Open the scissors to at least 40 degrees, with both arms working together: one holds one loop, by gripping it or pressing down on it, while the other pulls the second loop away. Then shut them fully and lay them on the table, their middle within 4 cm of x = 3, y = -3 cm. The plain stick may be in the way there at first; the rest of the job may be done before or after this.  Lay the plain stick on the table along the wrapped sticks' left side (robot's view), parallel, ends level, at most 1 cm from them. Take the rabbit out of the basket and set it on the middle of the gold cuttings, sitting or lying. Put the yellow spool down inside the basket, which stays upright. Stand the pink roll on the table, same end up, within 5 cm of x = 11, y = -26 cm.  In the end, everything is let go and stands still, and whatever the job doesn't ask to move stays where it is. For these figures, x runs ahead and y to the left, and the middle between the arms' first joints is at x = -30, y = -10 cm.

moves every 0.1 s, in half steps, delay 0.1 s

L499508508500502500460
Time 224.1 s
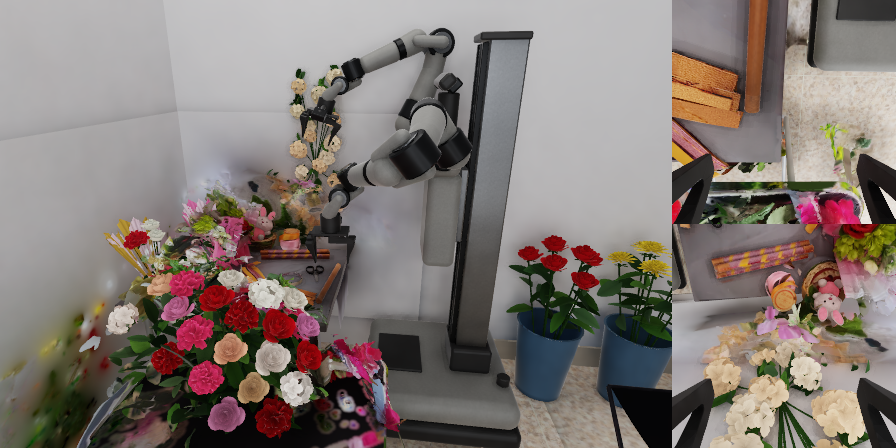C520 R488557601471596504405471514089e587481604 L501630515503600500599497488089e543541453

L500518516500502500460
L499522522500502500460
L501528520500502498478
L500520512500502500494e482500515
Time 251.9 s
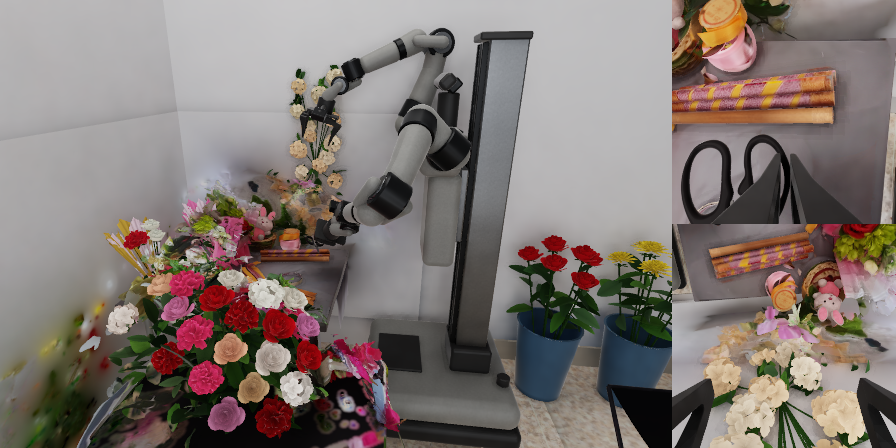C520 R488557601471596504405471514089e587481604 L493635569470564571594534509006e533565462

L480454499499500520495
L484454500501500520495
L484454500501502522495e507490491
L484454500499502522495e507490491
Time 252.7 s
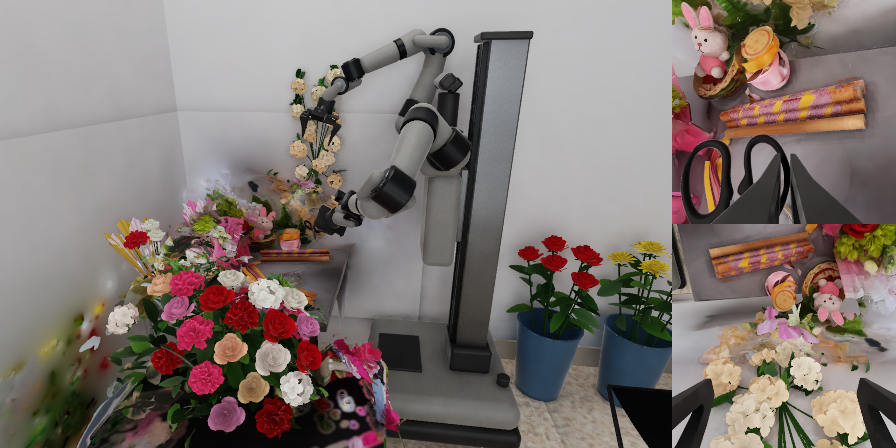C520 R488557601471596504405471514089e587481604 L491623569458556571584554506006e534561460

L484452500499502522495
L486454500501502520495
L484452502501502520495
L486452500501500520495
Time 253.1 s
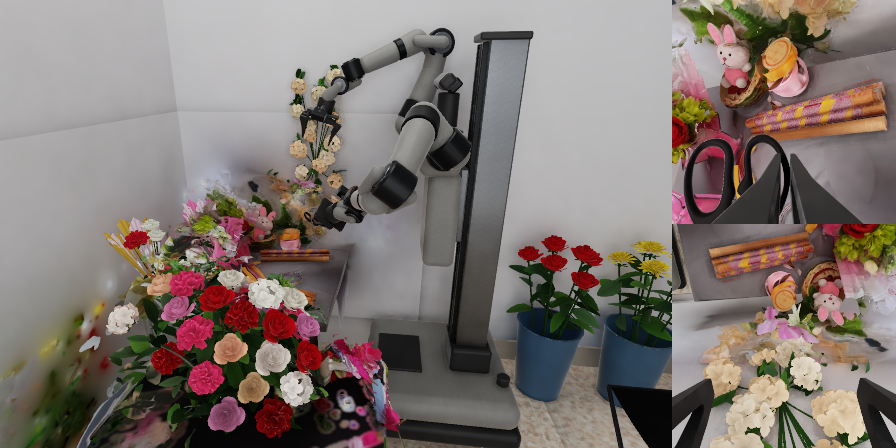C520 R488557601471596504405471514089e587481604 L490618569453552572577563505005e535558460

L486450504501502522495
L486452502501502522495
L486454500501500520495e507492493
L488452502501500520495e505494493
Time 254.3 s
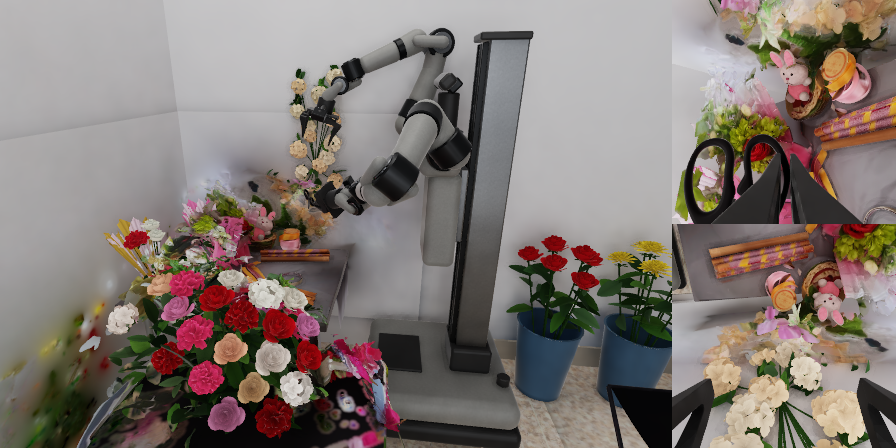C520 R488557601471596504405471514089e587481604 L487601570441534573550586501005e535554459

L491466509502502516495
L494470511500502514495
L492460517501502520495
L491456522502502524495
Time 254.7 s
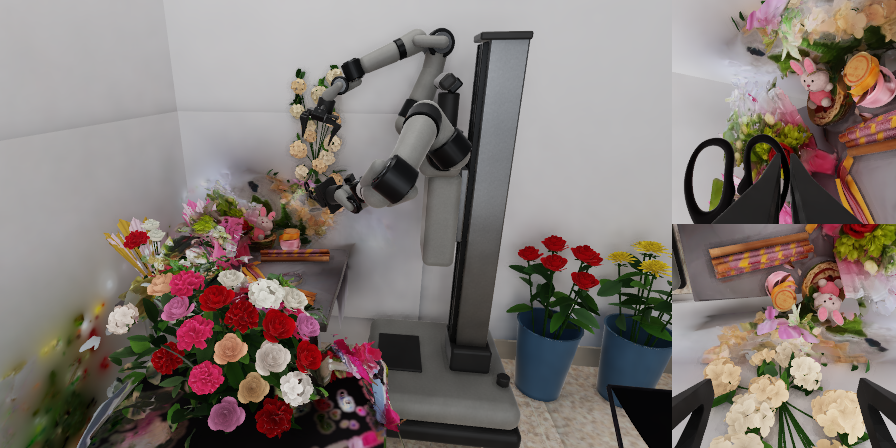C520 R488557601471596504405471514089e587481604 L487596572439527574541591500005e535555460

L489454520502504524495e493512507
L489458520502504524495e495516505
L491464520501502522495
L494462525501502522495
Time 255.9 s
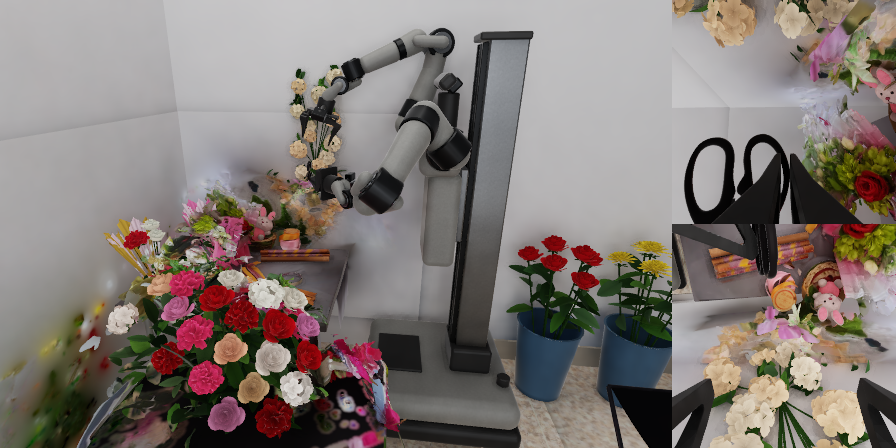C520 R488557601471596504405471514089e587481604 L484583584437500578498600498005e528564467

L492466525501502520495
L494470525501502518496
L494464527501502520496
L496462527501502520496e490516518
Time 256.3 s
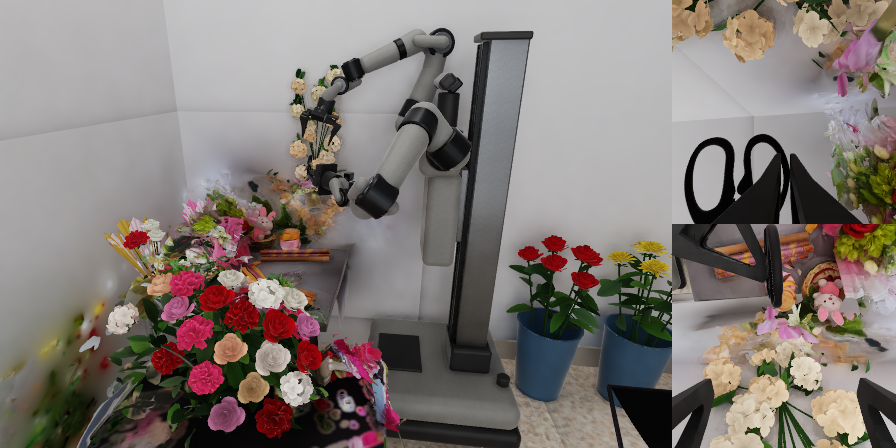C520 R488557601471596504405471514089e587481604 L483580589439492579485599498005e527568471

L496462527501502518496e494520515
L493466523502502516496
L500468524502504512496
L502462524503502510496
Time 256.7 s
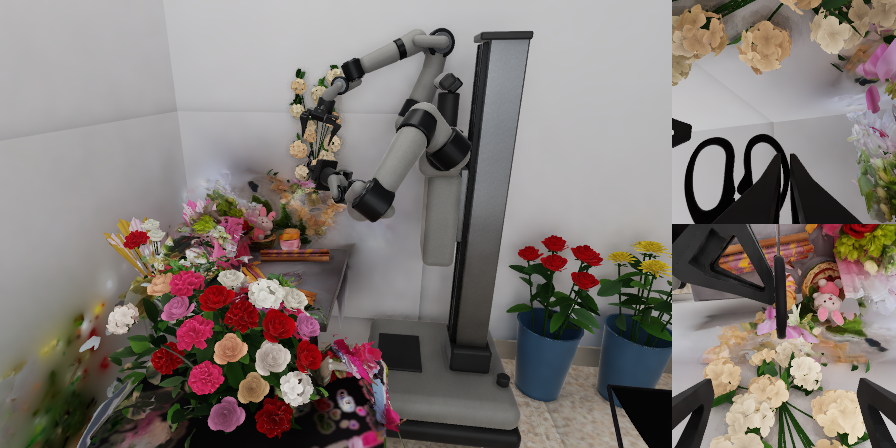C520 R488557601471596504405471514089e587481604 L483576593440487579476597498005e525571474

L504460526503502508496
L504460526501500508496e492508517
L499464518501498508496e494510513
L498464516503500506496
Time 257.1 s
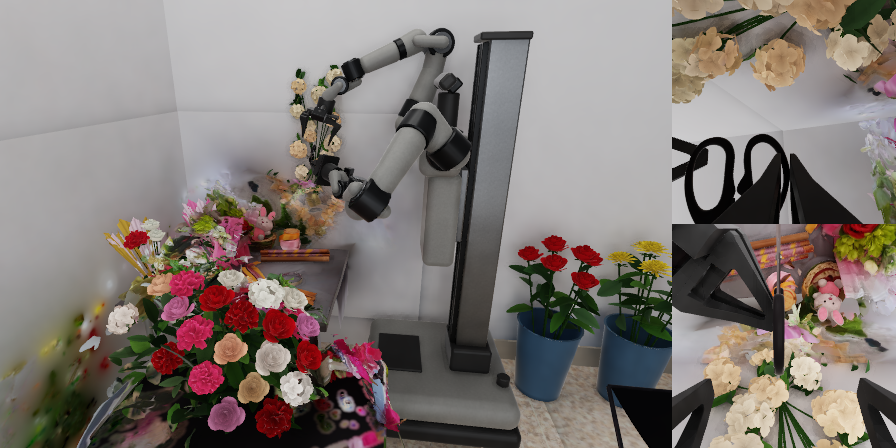C520 R488557601471596504405471514089e587481604 L484572598442485580471596498005e523572477

L503466518
L503460522
L502466514
L499472506
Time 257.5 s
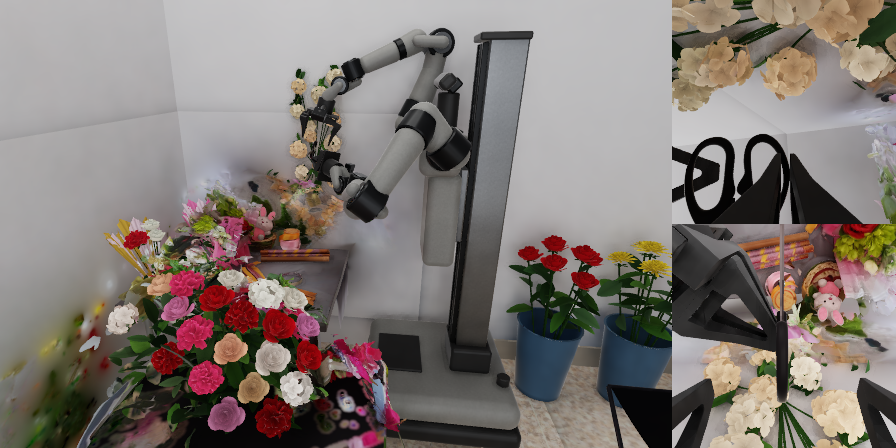C520 R488557601471596504405471514089e587481604 L485569602443484580471596499005e522573480

L496480501
L496480501
L496480501
L496480501
L498486500
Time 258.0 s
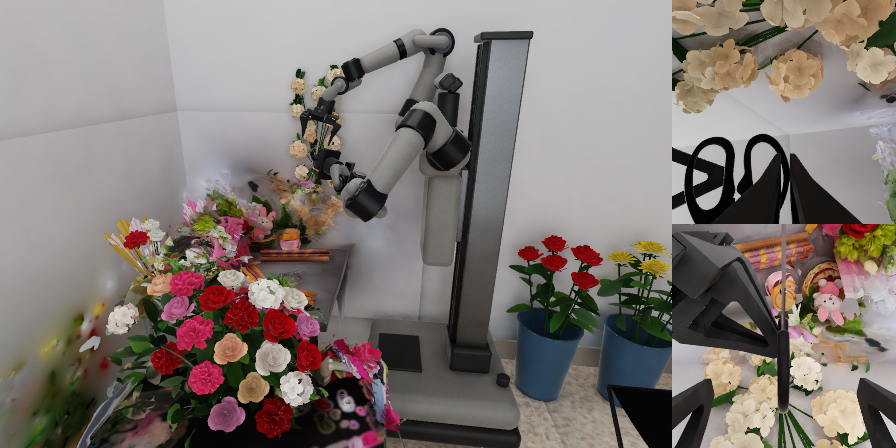C520 R488557601471596504405471514089e587481604 L485568602443484580471596499005e522573480

L498490498
L498492498
L500496500
hold
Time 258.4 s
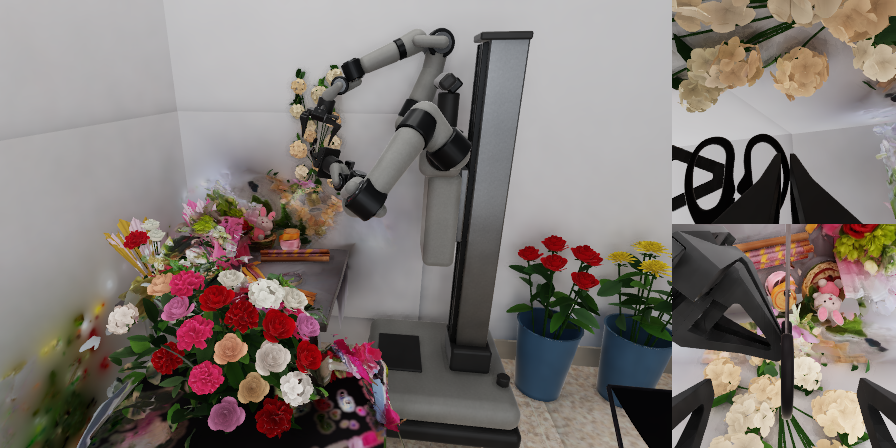C520 R488557601471596504405471514089e587481604 L485567602443483580470595499005e522572480

hold
hold
R500500500500500500460
R500500500500500500460
R500500500500500500460
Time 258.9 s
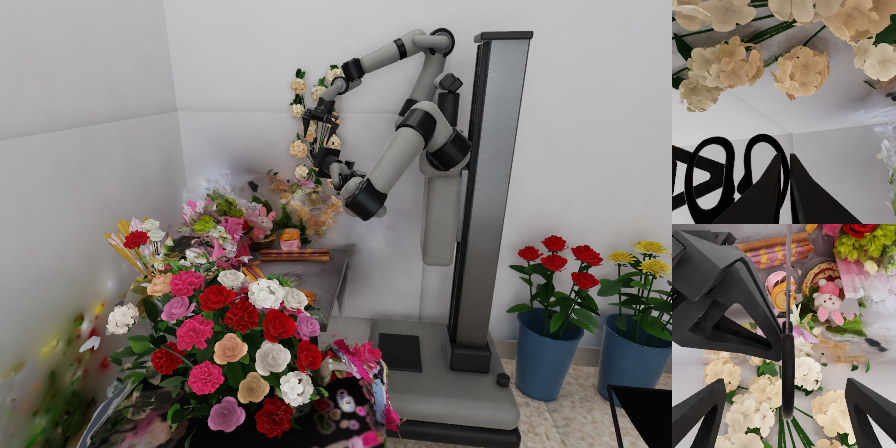C520 R488557601471596504405471514074e587481604 L485567602443483580470595499005e522572480

R500500500500500500460
R500500500500500500462
R500500500500500500479
R500500500500500500494
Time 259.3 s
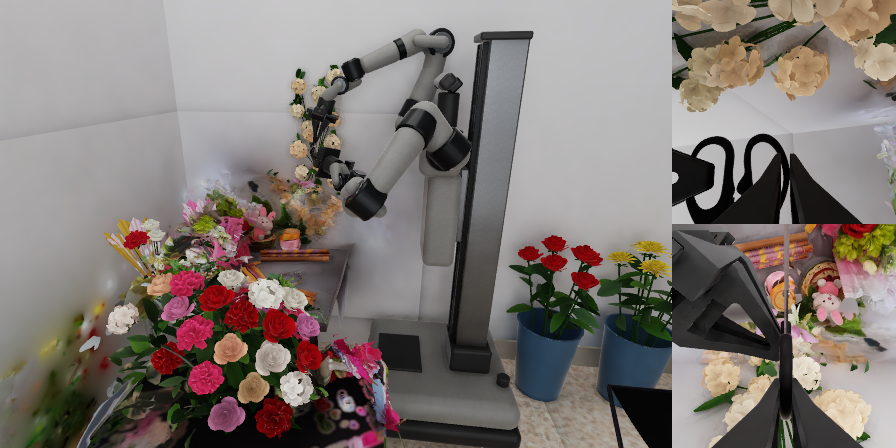C520 R488557601471596504405471514007e587481604 L485567602443483580470595499005e522572480

R500500500500500500494
R500500500500500500494
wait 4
L498504498494498501496
L497506496486496502496
L493510491476492504496
L492514489470490504496
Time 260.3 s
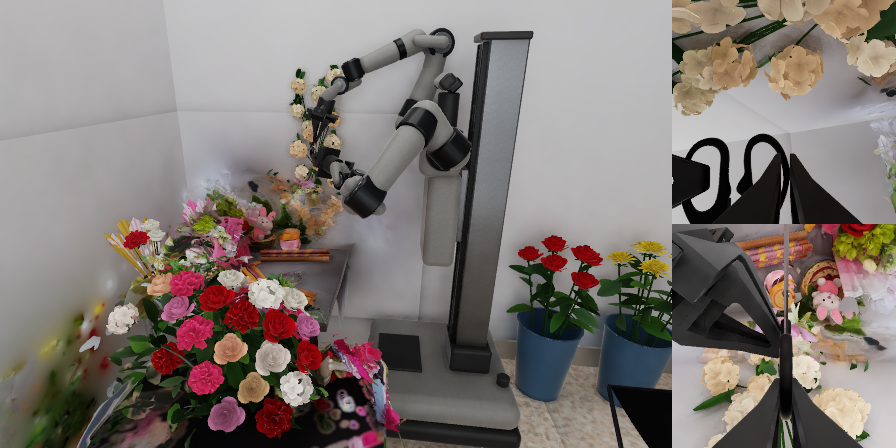C520 R487556601471596504406470514007e587481604 L485568602441488580469595492005e521569480

L492514487466490505496
L492514487466490505496
L495508491481494505496
L497506490482494505496
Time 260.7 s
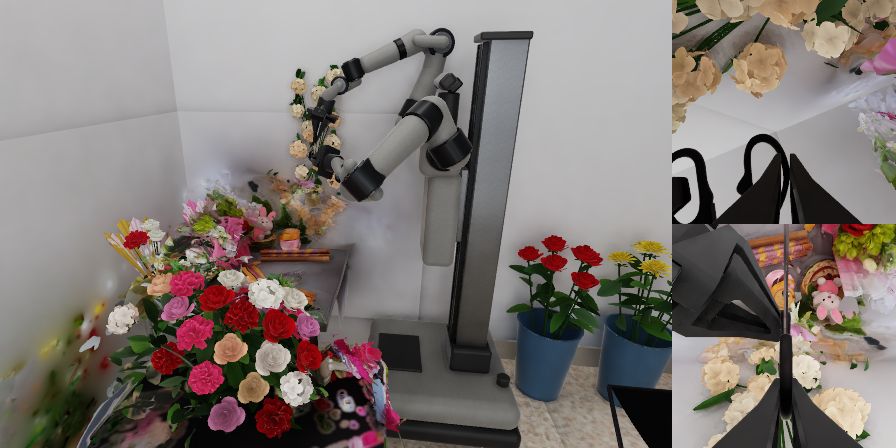C520 R487557601471596505406470514007e587481604 L483571600436503577468590470005e520559479

L496508486477492505496
L494508489478494503496e498452502
L497506490482496503496e498454502
L497506490480494503496
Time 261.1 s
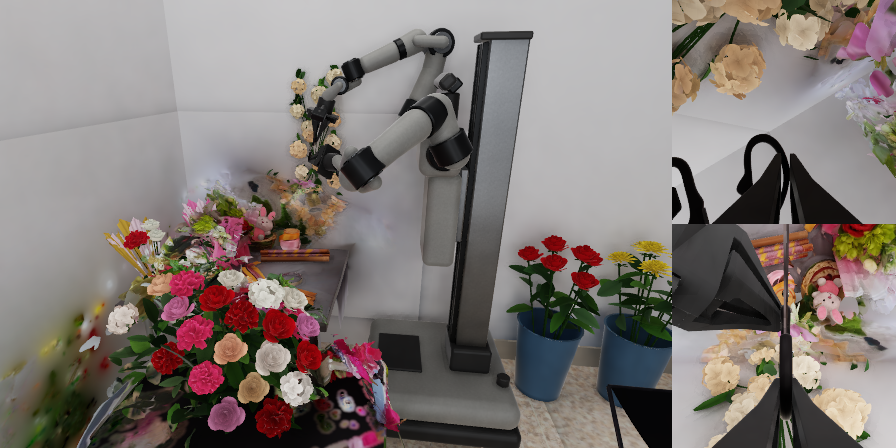C520 R488557601471596504405471514007e587481604 L483573598432512573468584457005e519552480

L496506488479494505496
L495506491486496502496
L497504492488496502496
L497504490484496502496
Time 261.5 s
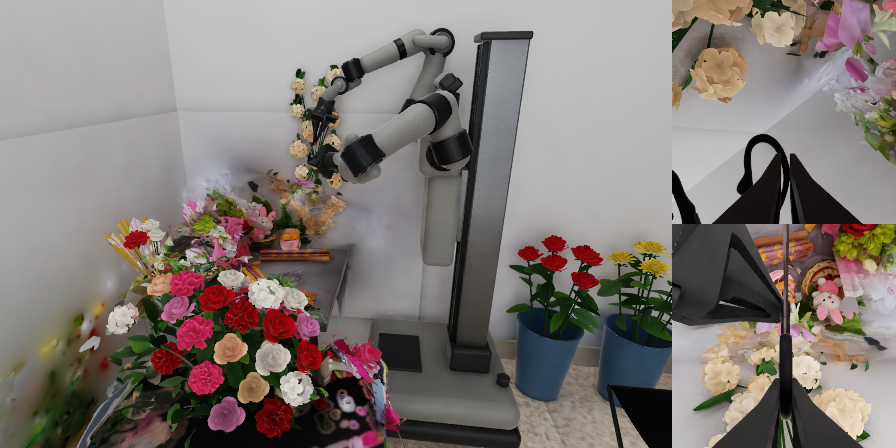C520 R488557601471596504405471514007e587481604 L482574597430518569468578446005e519546480

L496506488482496503496
L494506489482494505496
L494506489482494505496
L497504490482496503496
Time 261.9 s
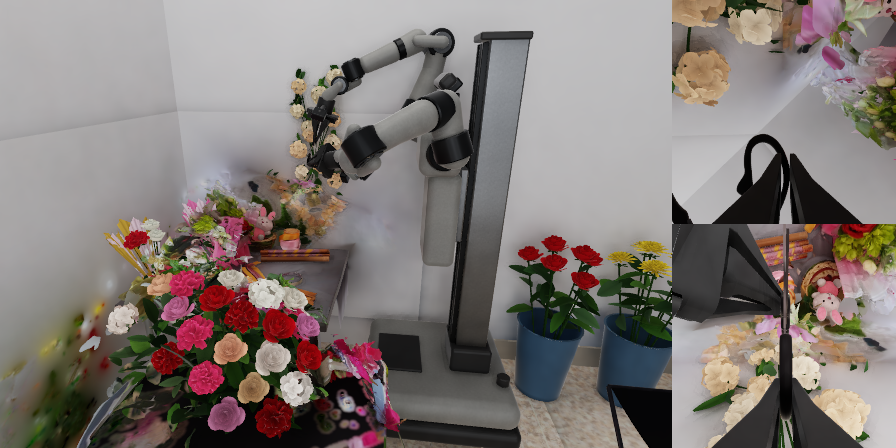C520 R487557601471596504405470514007e587481604 L482574595427524564469572438005e520542481

L496504488482496503496
L496504488482496503496
L496504488482494503496e506464511
L496504488482494503496e506462511
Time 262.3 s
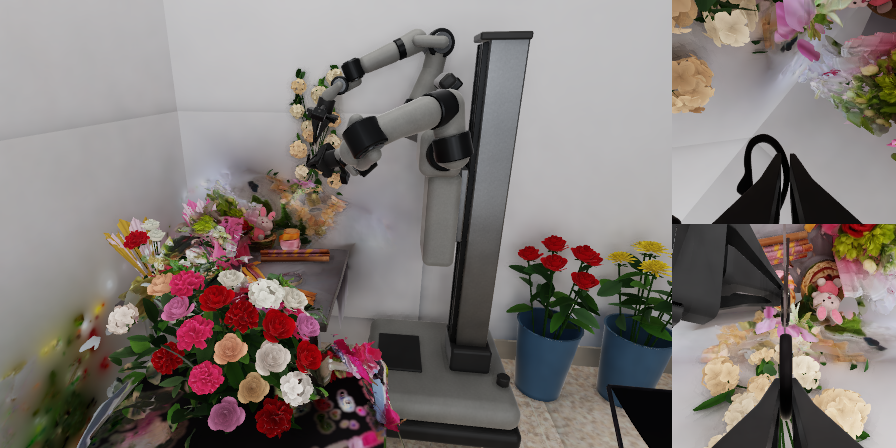C520 R487557601471596504405471514007e587481604 L481575593424530558470562428005e521536482

L499504494490498501496
hold
hold
hold
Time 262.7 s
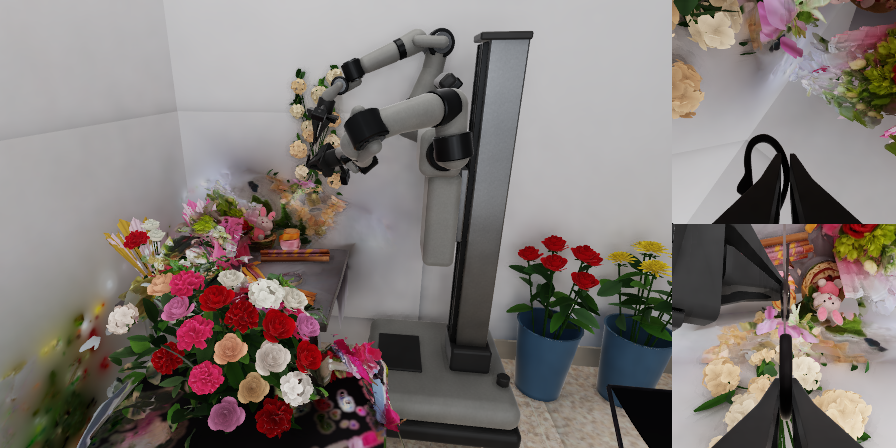C520 R488557601471596504405471514007e587481604 L481576592423533555471558424005e521533483

L499500504506502499496
L501498508514504498496
L504496514526508496496
L505494518534510495496
L505492519536512495496
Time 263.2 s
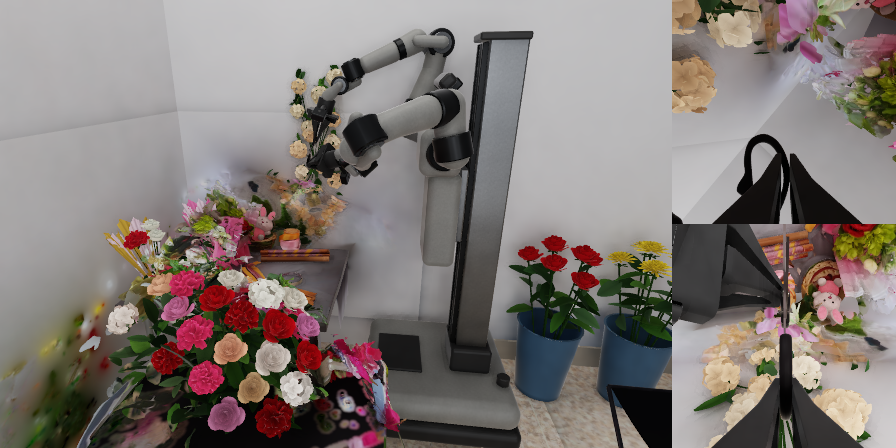C520 R488557601471596504405471514007e587481604 L481575594426527561469567432005e520537482

L507490519536512495496
L503494510522506497496
L503492510522506497496
L504490514529508494496
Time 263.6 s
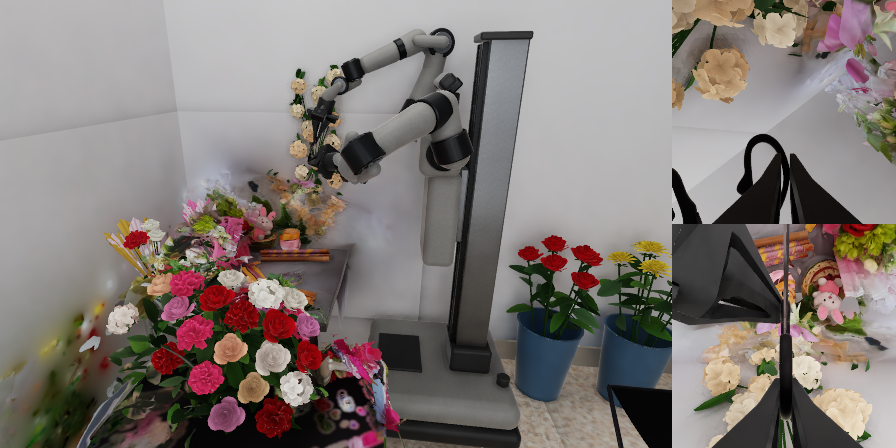C520 R488557601471596504405471514007e587481604 L482574597431516570467580449005e519547480

L506484515538510494496
L508484515538510494496
L508482515536512495496e501550504
L508480515536512495496e501550506
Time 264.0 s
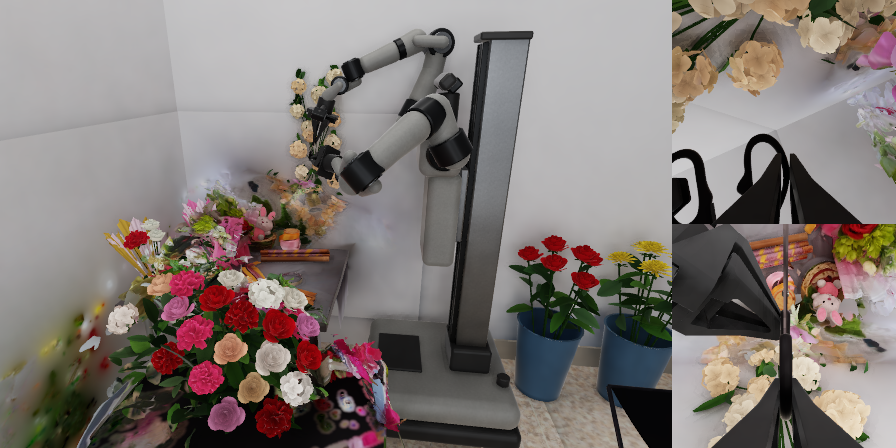C520 R487557600471596504405471514007e587481604 L484571600436501577468591472005e519557480

L506480513536512495496
L508478513538512494496
L505482507530508496496
L505488505522506497496
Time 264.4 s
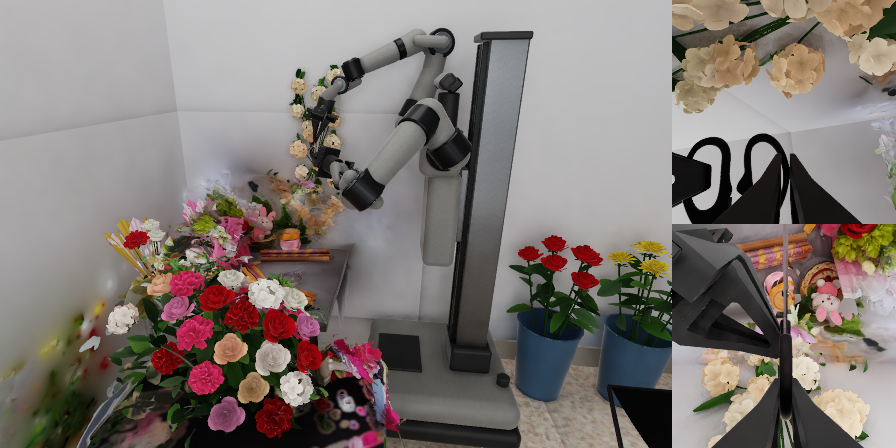C520 R487556601471595504406470514007e587481604 L485567602442484580470595497005e520567481

L503492504512504498496
L500490502506502499496
L500492500
L500492500e504510499
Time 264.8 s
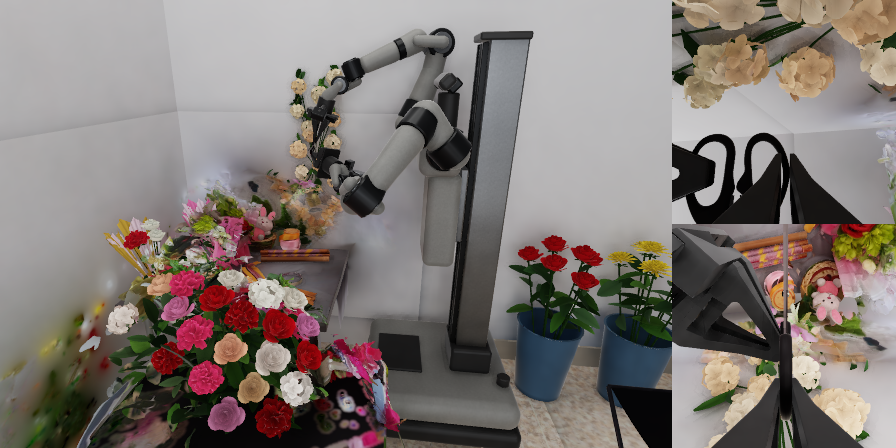C520 R487556601471595504406470514007e587481604 L485567602443480580471596503005e521571482

L500492500e504510499
L500492498
L500494498
L500494498
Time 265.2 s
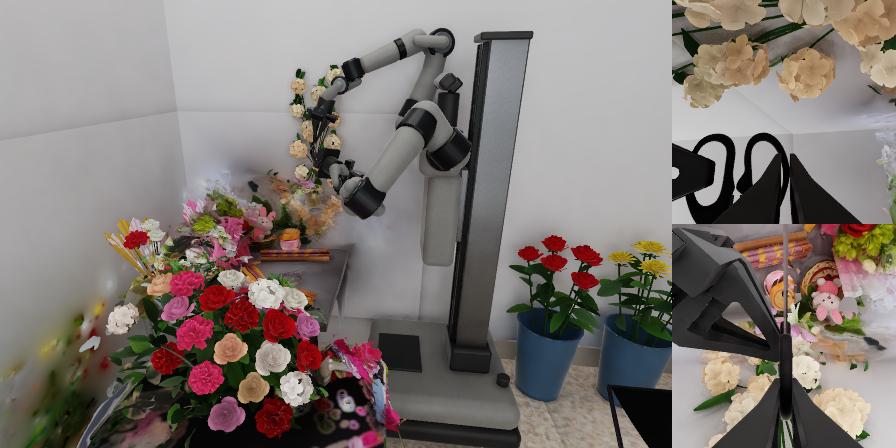C520 R487556601471595504406470514007e587481604 L485567603443480580472596504005e521572481

L500494500
L500494500
L500496500
L500496500
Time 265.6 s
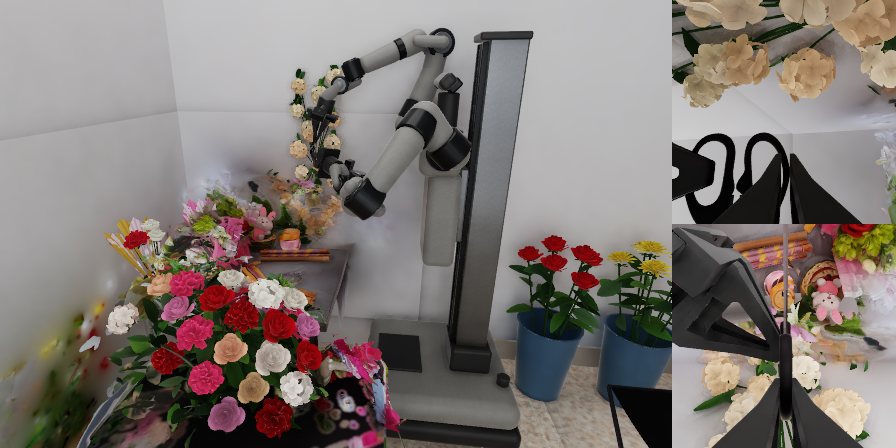C520 R487556601471595504406470514007e587481604 L485567603443480580472596504005e521572481

L500496500
L500496500
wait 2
R500502500500500500529
R500502500500500500529
R500500500500500500521
R496492501 L500518500
R496494501 L500516500
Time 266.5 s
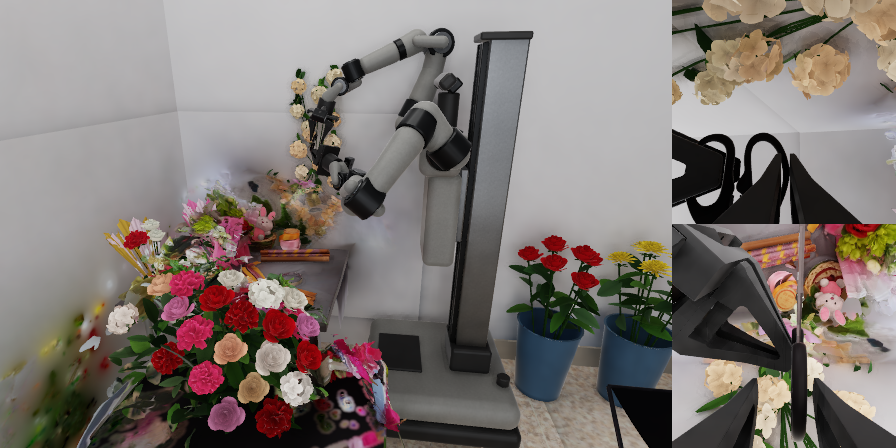C520 R488557601472596504405471514034e587481604 L485564602444477579470595506005e521572481

R498494500 L502512502
R498496500 L500508500
L498506500
hold
